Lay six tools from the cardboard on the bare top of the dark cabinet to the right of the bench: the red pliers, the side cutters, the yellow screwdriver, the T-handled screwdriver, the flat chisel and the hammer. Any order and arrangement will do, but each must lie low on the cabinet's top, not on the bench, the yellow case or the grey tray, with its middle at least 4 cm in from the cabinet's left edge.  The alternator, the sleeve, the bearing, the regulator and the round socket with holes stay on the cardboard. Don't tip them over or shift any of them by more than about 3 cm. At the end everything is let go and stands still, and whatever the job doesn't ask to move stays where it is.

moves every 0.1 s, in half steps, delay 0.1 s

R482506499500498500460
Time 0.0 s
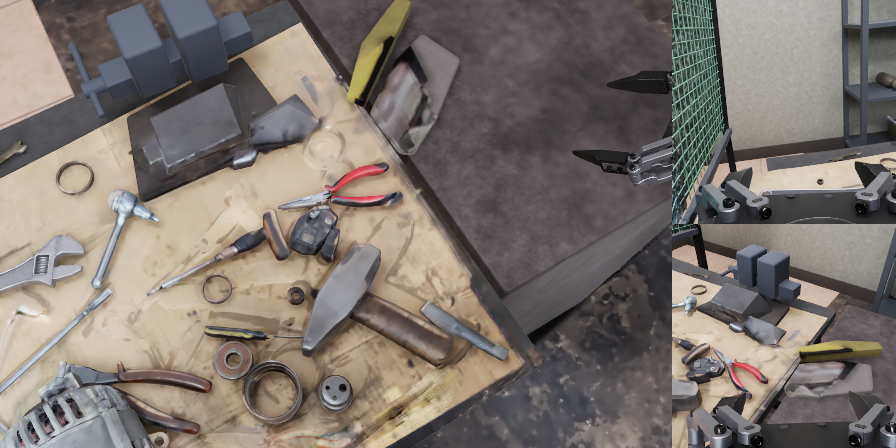C566 R566653345432558544551495586090e647623231 L392650253465523591594504535090e474662120

R467512496498498499460
R440520492497488493462e517454545
R422526490495478490481e523432574
R403540486490468482492
R392544486489462479500
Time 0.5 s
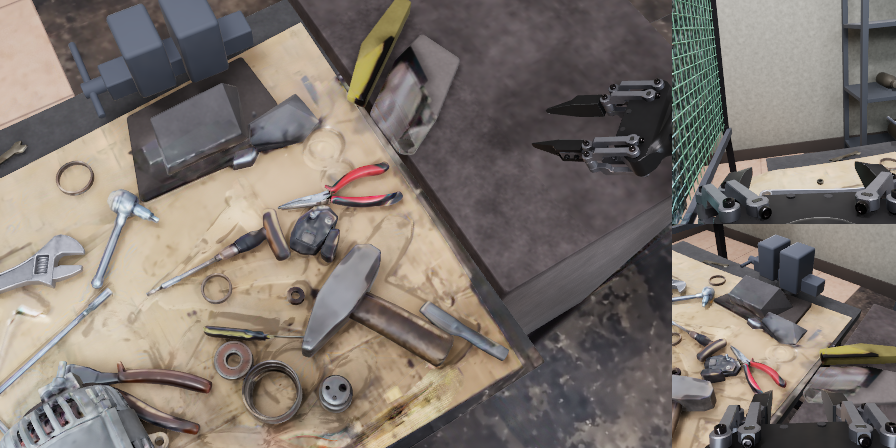C566 R550658344431565532539496592043e648615247 L392650253465523591594504535090e474662120

R382546487491458476500e487438672
R379548488492456474500e464438684
R377550487495456474500
R379548488498456473500
R377548487498456473500
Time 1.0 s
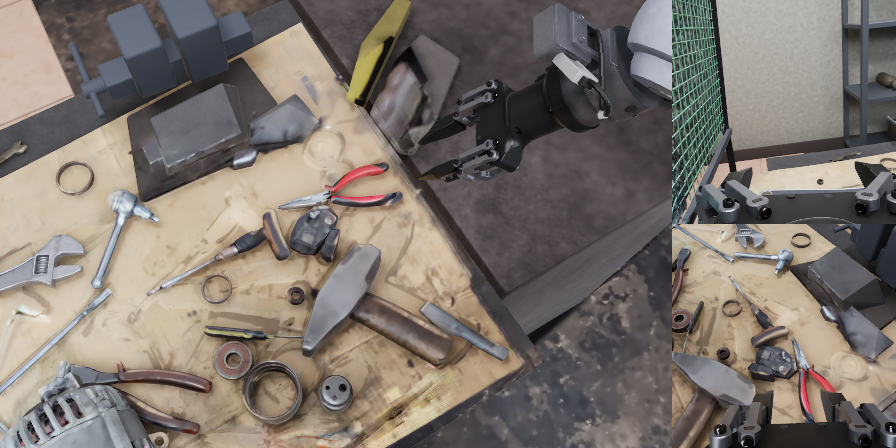C566 R519670341441581502499496600042e636604290 L392650253465523591594504535090e474662120

R378550489499456474500
R383552493502458473500
R388552493504460474500
R399550493505466477500
R414548495505470480500e356468565
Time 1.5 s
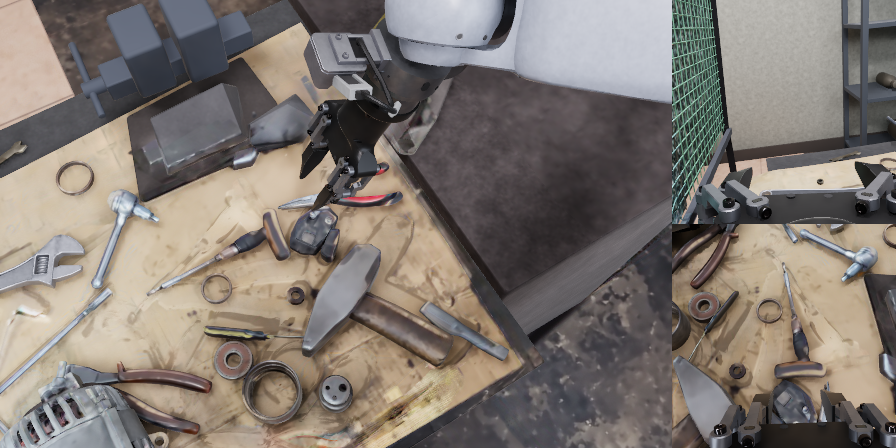C566 R489682337464592486462499592042e603598323 L392650253465523591594504535090e474662120

R432546496504478486500e382468541
R448540501504484489500
R467536501503492495500
R479532497
R494520499e482492503
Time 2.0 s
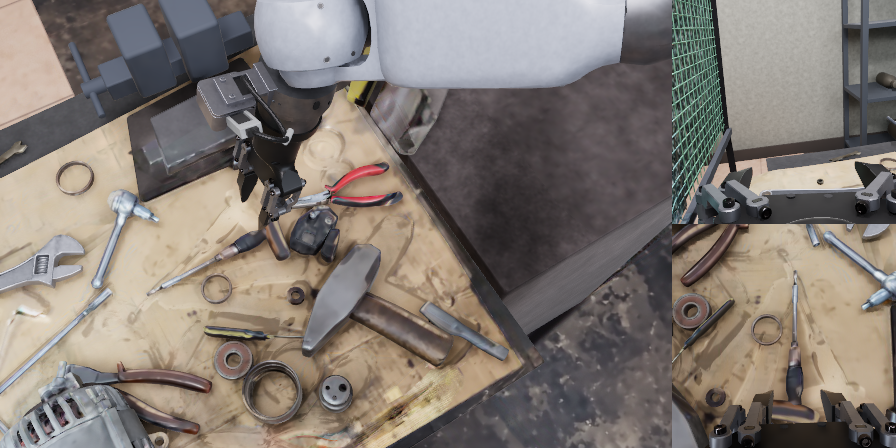C566 R476692337473595485450499587042e581594331 L392650253465523591594504535090e474662120

R497506498e486486501
R500498504
hold
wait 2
R497516498
R496532495
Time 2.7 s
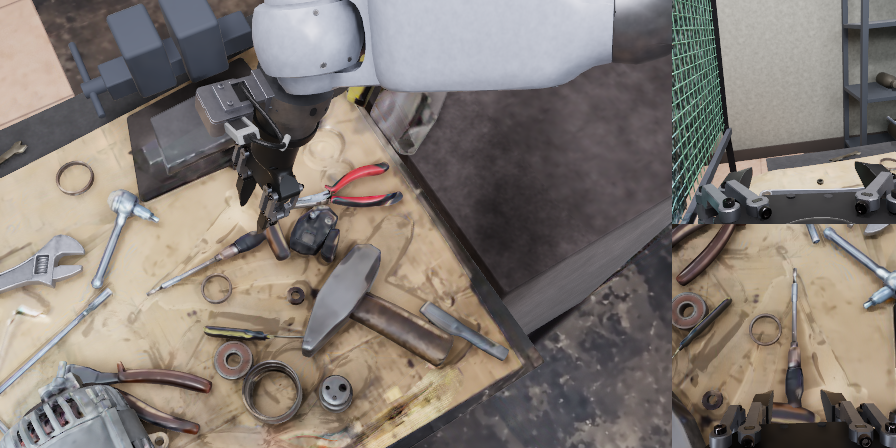C566 R475694337472595485450499587042e578594332 L392650253465523591594504535090e474662120

R495546490
R493550489e469500505
R492546490e467494504
R498540496
R494530499
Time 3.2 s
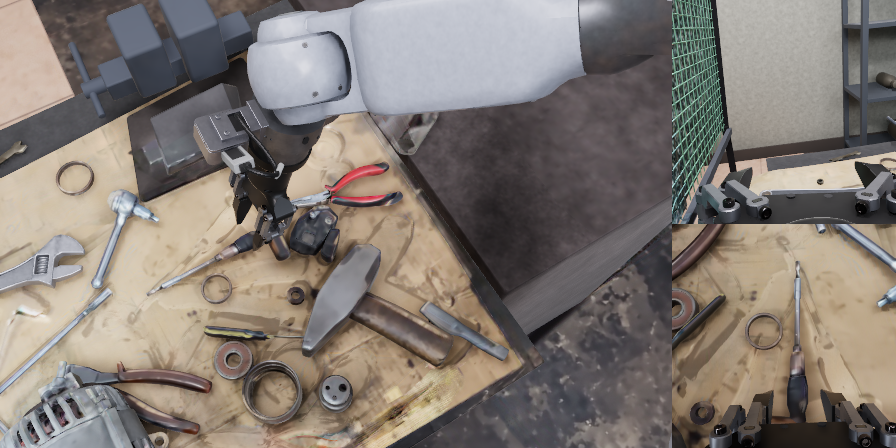C566 R473704335472595485450499587042e573595332 L392650253465523591594504535090e474662120

R495530492
R497522493e477494503
R499518495e478486501
R502508501501500498460
R501502503501500498460
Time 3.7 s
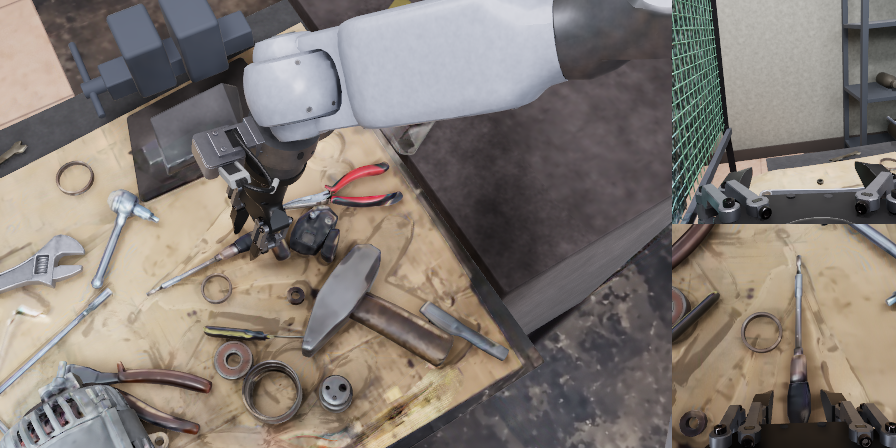C566 R472709333473595484450500587031e570595333 L392650253465523591594504535090e474662120

R499500502501500498469
R500500500500500500480
R502500501500500500480
R502500501498500499480
R500490500
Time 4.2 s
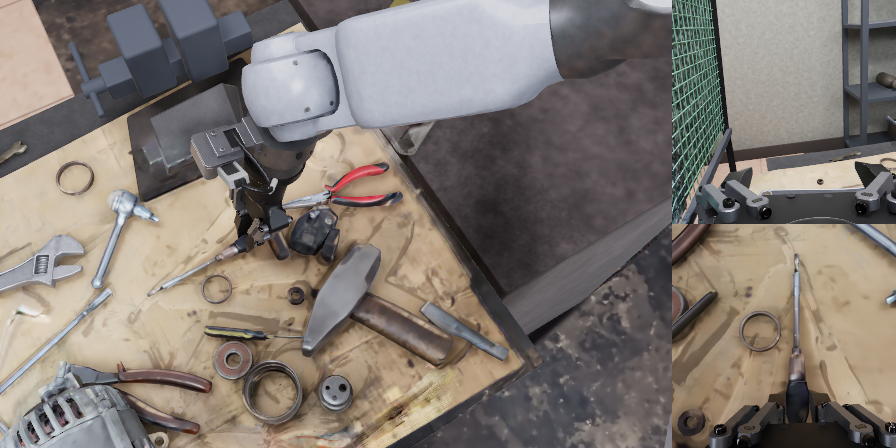C566 R472709334473595484450500587020e569594333 L392650253465523591594504535090e474662120

R500480500
R498464499
R498452499
R497452501e500454493
R497456501e498452492
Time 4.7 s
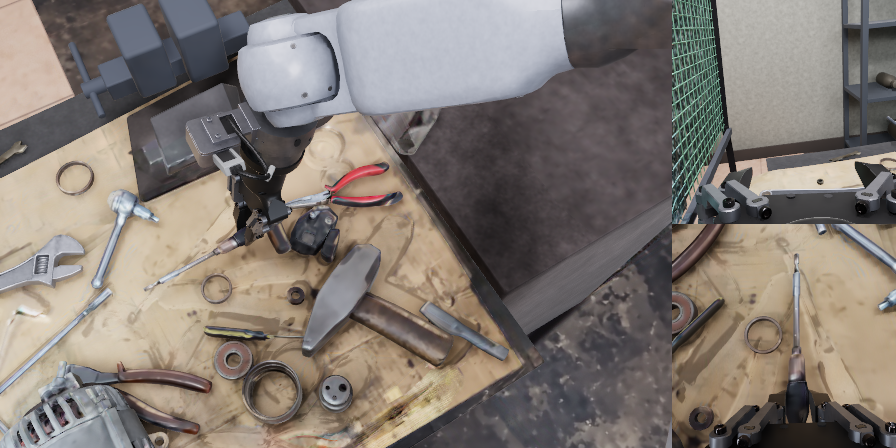C566 R472701334473595484450501587020e570590332 L392650253465523591594504535090e474662120

R502476501
R501492498
R502502497
hold
hold
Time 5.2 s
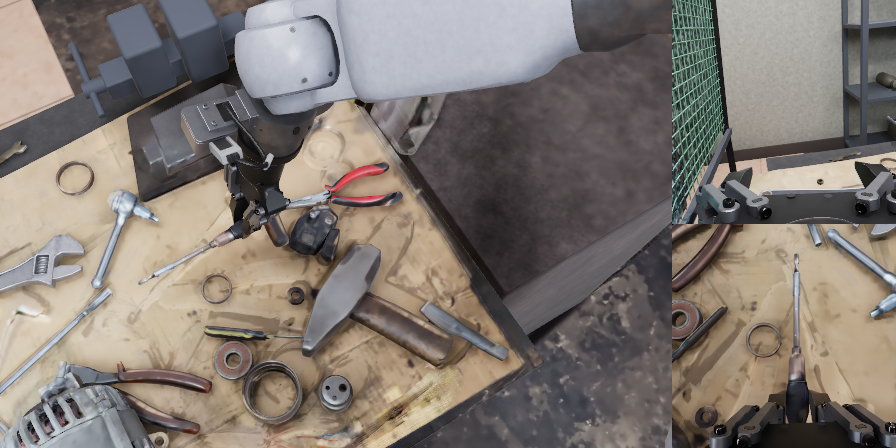C566 R472698334473595484450500587020e571585331 L392650253465523591594504535090e474662120

R504484500
R509468505
R527462528502506501490
R546466544502512501490e543466486
R572478562500528500490e562470482
R584484574503540499490
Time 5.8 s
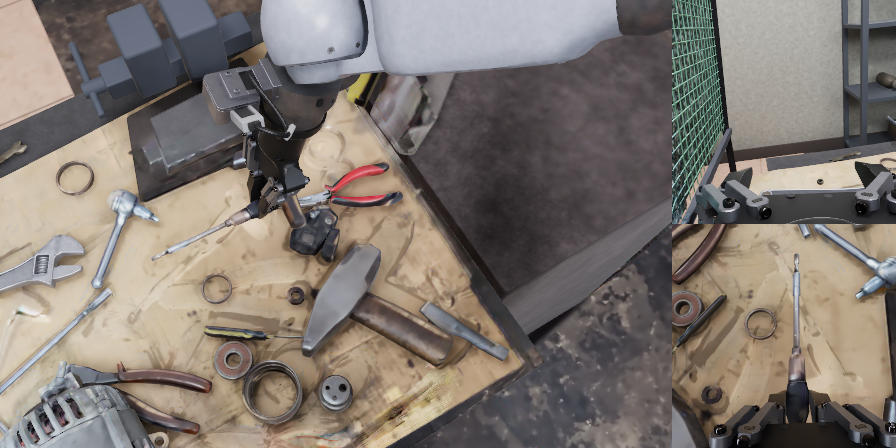C566 R481691341471595486459501591020e580582329 L392650253465523591594504535090e474662120

R599494583501548498490
R599496580500548500490
R598498585500550500490e573498472
R598498585500550500490e562494470
R602498590503550499490
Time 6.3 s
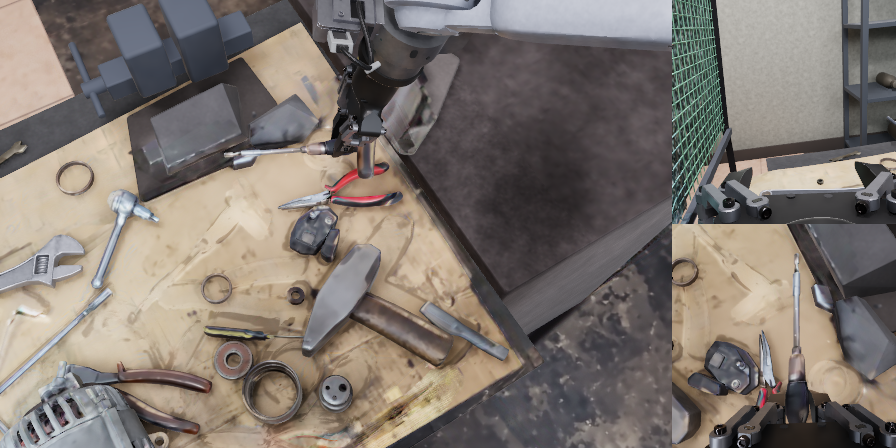C566 R506690363470595500502501600020e598581323 L392650253465523591594504535090e474662120

R602498590502552501490
R600498586499552502490
R604496591501550498490
R607498593504550498490
R609498591503550499490
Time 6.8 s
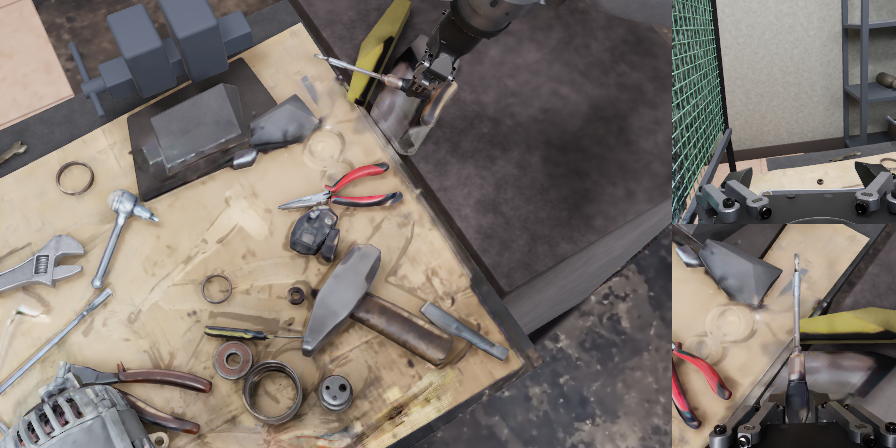C566 R532690385473595514547501588020e607579317 L392650253465523591594504535090e474662120

R604502586500550500490e495482497
R603506588501548498490e484484504
R591518581502542497490
R583530571502540497490
R565548551501534498490
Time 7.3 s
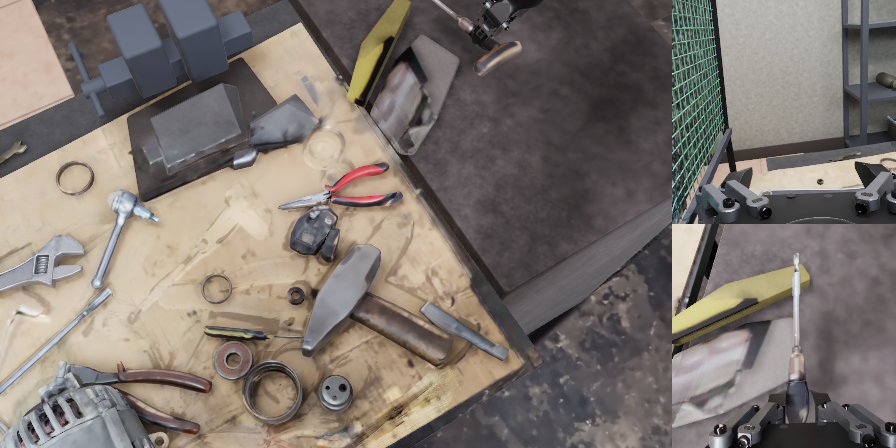C566 R555694404481595524579501562020e605577318 L392650253465523591594504535090e474662120

R549556539500528500490e461510526
R530560523500516500490e451506527
R524558514500504496490
R514550504
R506542501
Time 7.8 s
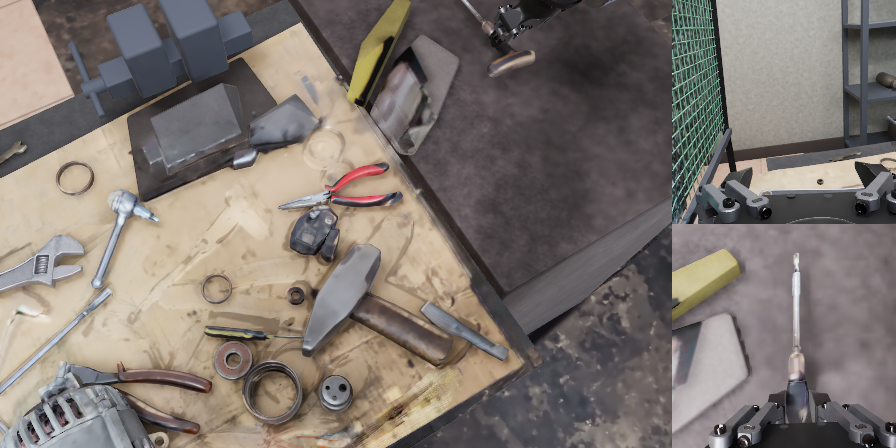C566 R562708410484595526586500551020e597581323 L392650253465523591594504535090e474662120

R498528503e468502514
R499520502e467496513
R505508503501500498517
R506504501501502498517
R502500501501500498515
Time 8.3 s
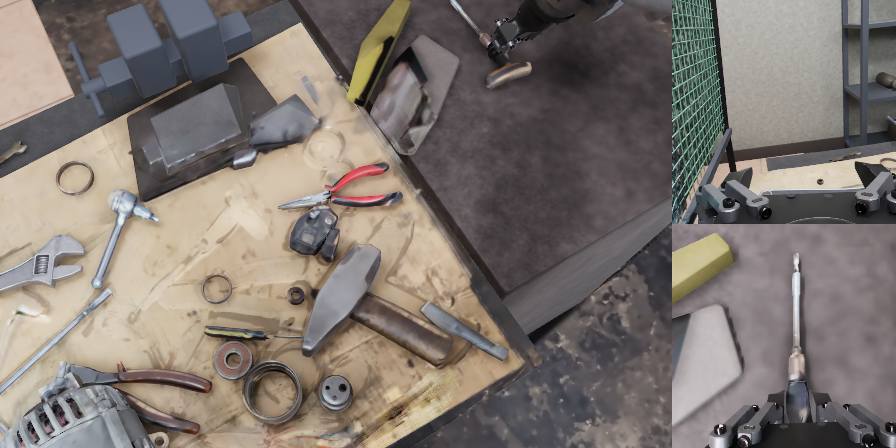C566 R562712410484595527586500550032e593582325 L392650253465523591594504535090e474662120

R500500500500500500505
hold
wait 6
R503484495
R506468490
R505446480
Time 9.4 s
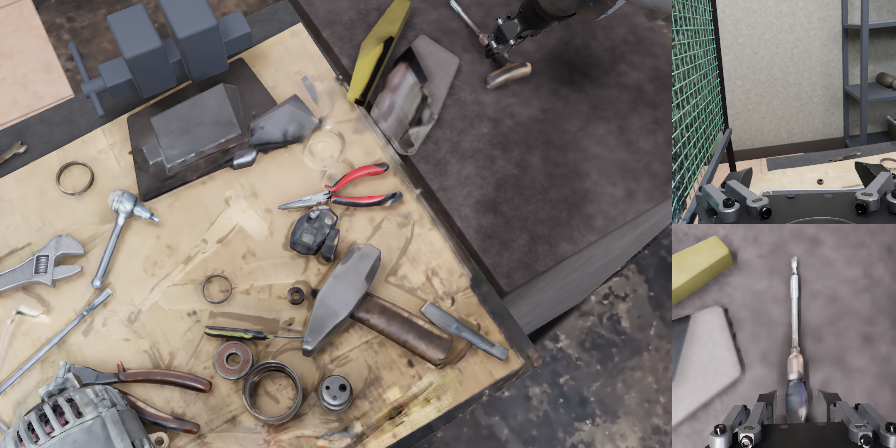C566 R563709410484595527586500550036e595578323 L392650253465523591594504535090e474662120

R503432472500498500500e518440471
R476428446500488500500e512424465
R458430423498480499500
R430456404497474501492
R415476397498472499492e482442475
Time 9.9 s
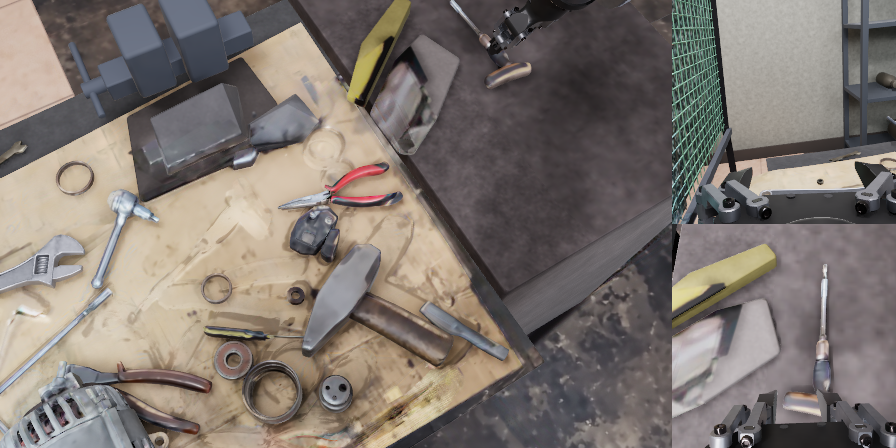C566 R555692396481595525580500560034e598565316 L392650253465523591594504535090e474662120

R406492392497472498494e463446484
R407498395497472498500
R409504396497472498500
R404502396498470499500
R403500397498470499500
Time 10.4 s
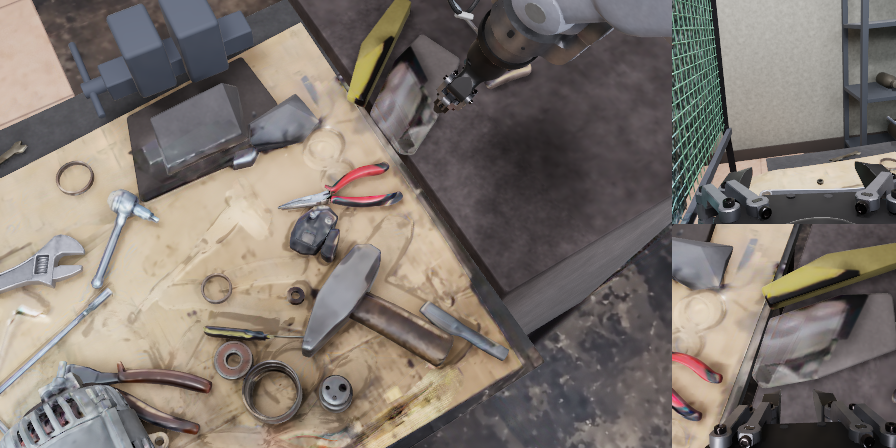C566 R532691370477596518562500578029e591555313 L392650253465523591594504535090e474662120

R406502397498472499500e444472499
R406502397498472499500e438474502
R408504393498472496500
R407504395497472498500
R407504395498470499500
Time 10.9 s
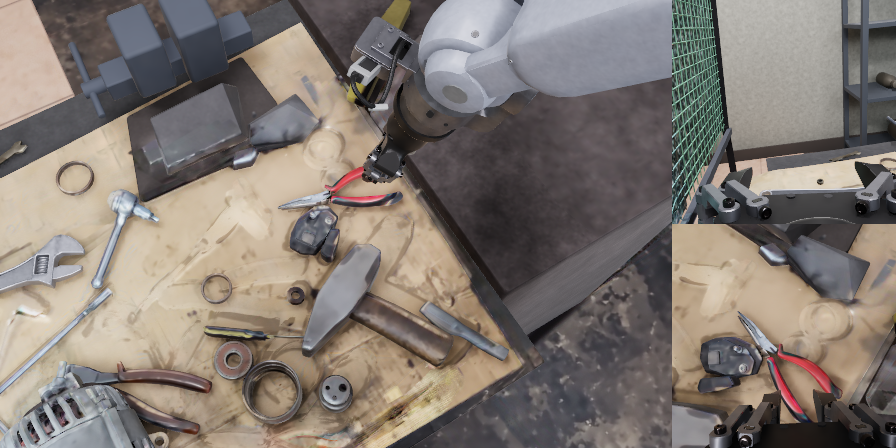C566 R507691345475596512541500591029e577549313 L392650253465523591594504535090e474662120

R410504397498470499500
R407504395498472499500
R410504401499472497500
R413504401499472497500
R423504414498476499500
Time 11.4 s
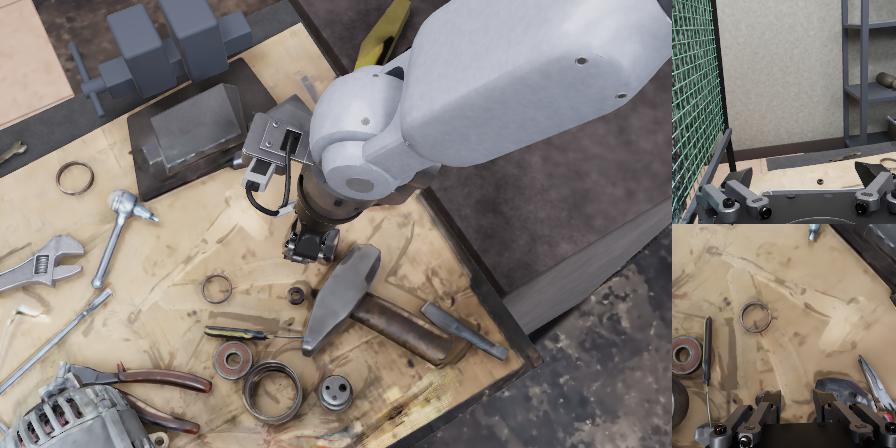C566 R484691321474596505517500598029e559548313 L392650253465523591594504535090e474662120

R433506422498478499500
R445508441499484497500
R451508449501490498500
R464510467e472518509
R474514473e483524513
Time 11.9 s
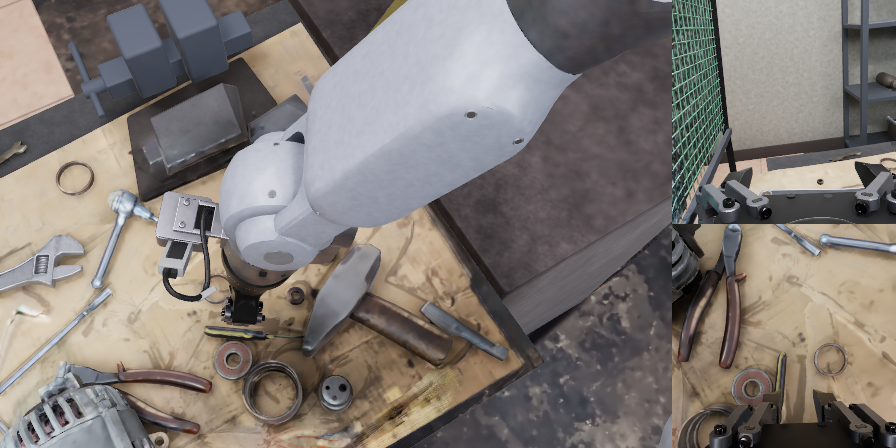C566 R470692306474597502505499600029e545549312 L392650253465523591594504535090e474662120

R488510486
R497504493
hold
hold
R497516501498504499500
R491532499498510499500
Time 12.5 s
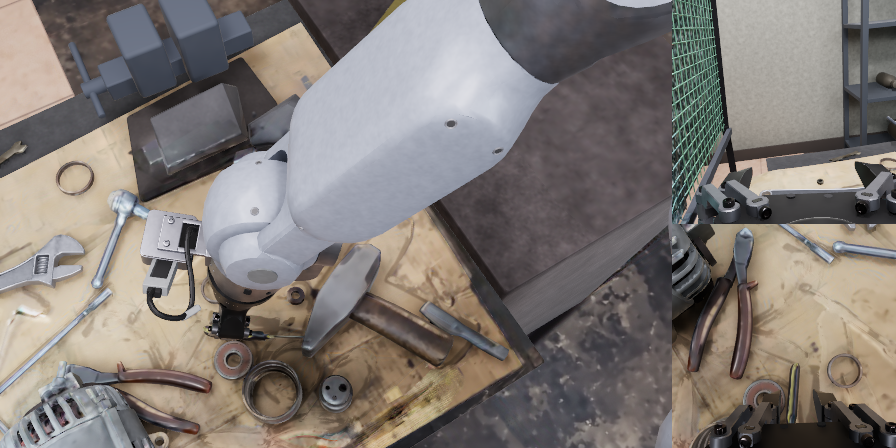C566 R468695305474597502506500600029e542553315 L392650253465523591594504535090e474662120

R488542500500512500500
R488546497500510500500e487550529
R489542498e496554533
R490538497
R490530501
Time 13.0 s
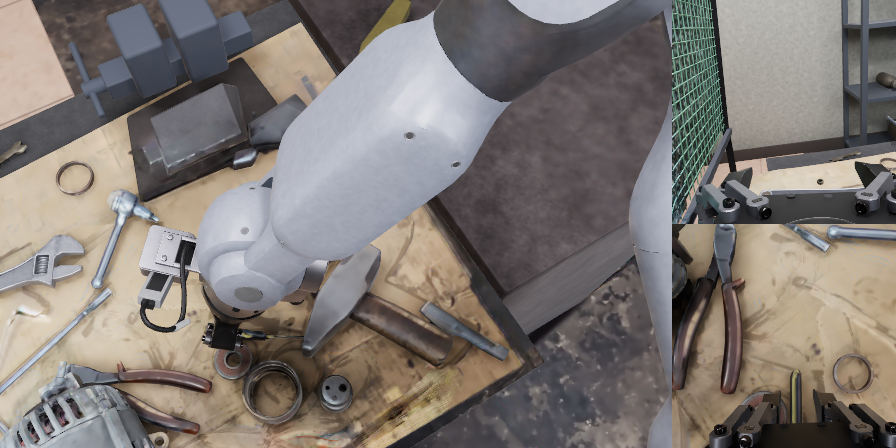C566 R465705305475597503514500599029e539562319 L392650253465523591594504535090e474662120

R492526502
R496518502e506530518
R498514503e512530519
R496508500499500502471
R498502499500500500471
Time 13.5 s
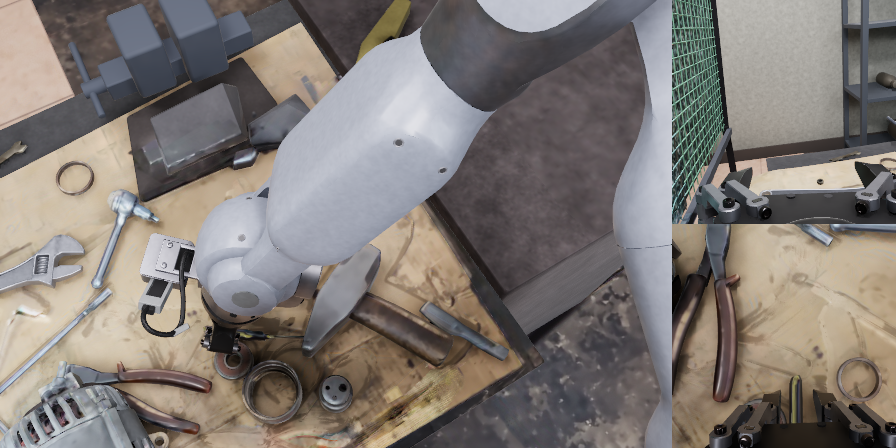C566 R464710305474597503513500599018e538568322 L392650253465523591594504535090e474662120

R500500500500500500482
R499500502500500500489
R497500501500500500489
R498500499500500500489
R496494500
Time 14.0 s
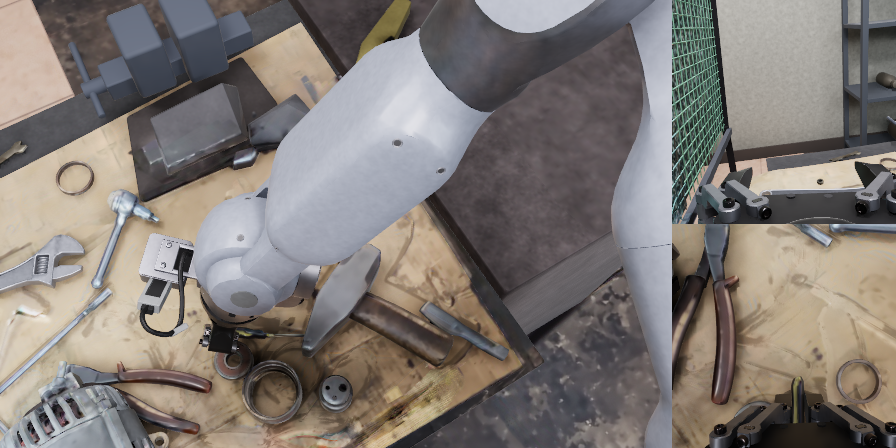C566 R464710305474597503514500599011e538568322 L392650253465523591594504535090e474662120

R491488499
R485478502
R484472504
R488464504
R493458503e521478496
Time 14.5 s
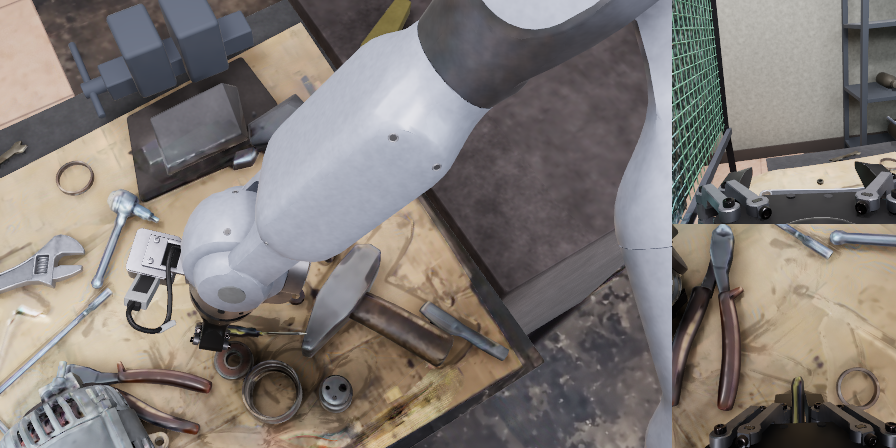C566 R462705305475597503513500599011e539566321 L392650253465523591594504535090e474662120

R495460501e521478496
R496466502
R497480501
R499492502
hold
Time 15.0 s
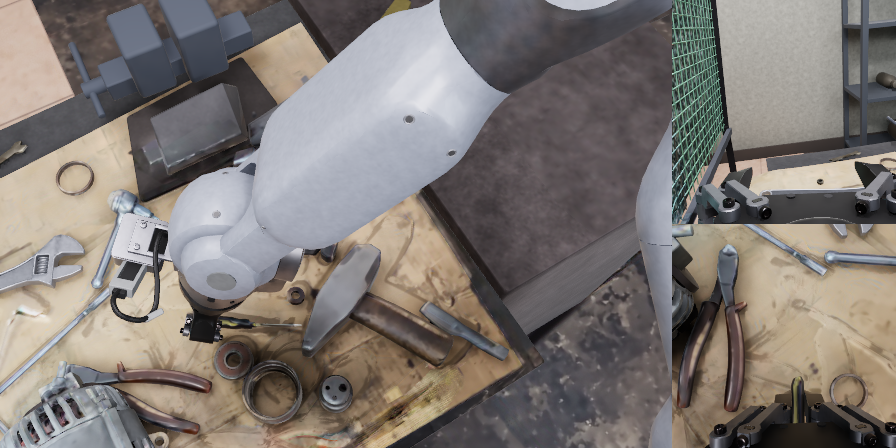C566 R461699305475597503513500599011e542562320 L392650253465523591594504535090e474662120

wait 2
R505482503
R509466505
R529462525501504503490
R550466537501506503490
R580478557500516500490e573462488
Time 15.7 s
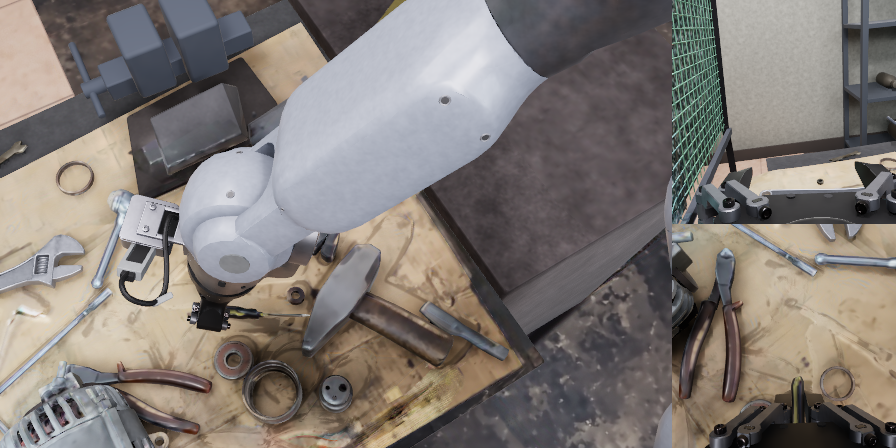C566 R465693309474596504515500599011e549558320 L392650253465523591594504535090e474662120

R593484563500524500490e579464485
R606492576502528501490
R611498576501528503490
R612502577502530501490
R610500578502530501490e594498480
